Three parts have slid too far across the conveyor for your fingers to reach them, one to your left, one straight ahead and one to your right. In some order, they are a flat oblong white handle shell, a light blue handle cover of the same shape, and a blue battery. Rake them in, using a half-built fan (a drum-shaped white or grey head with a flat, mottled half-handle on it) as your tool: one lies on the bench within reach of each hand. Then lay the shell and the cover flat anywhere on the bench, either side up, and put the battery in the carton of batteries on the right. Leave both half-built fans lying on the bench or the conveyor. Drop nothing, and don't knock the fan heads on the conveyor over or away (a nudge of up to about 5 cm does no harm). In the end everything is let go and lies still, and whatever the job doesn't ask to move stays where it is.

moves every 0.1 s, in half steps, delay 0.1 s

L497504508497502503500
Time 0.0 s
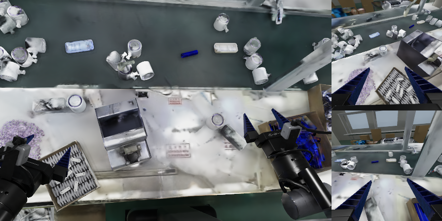C571 R603673306480529594598501521104e629622180 L447671276526556578595499469104e439577182

L493508517493506504500
L490510522491508505500
L487512522490506506500
L489512523490506506500
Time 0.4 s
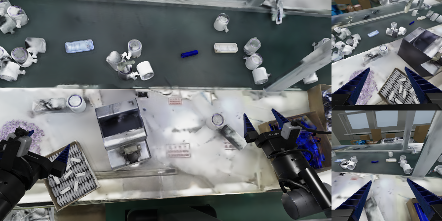C571 R603673306480529594598501521104e629622180 L446673280527562574594501465104e436575189

L490512525491508505500
L490510519493506504500
L490510519491506505500
L489512521490508506500
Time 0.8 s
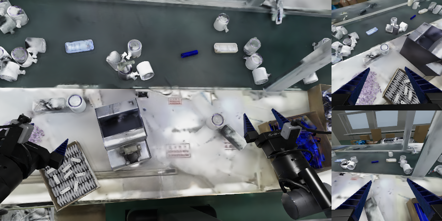C571 R603673306480529594598501521104e629622180 L444675284529567569592501461104e433573197

L487512525491508508500
L487512525490508506500
L487512525490508506500
L490506516494506505500
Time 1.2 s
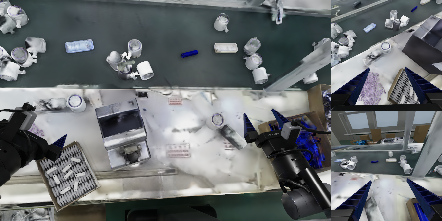C571 R603673306480529594598501521104e629622180 L442678289529574561589502455104e431571208

L492506515496506504500
L490510519491506505500
L487510528490508506500
L487510528491508508500
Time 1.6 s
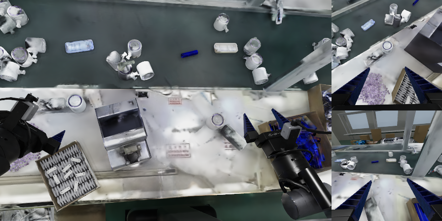C571 R603673306480529594598501521104e629622180 L441680293530578555587502451104e431571216

L486510526493508507500
L492504518496506504500
L492506518494504505500
L490510519491506505500
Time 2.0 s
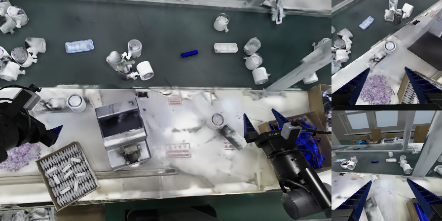C571 R603673306480529594598501521104e629622180 L438682296528582549585503447104e432572223

L490510528491508505500
L489510523491506505500
L490508522494506505500
L490506519494506505500
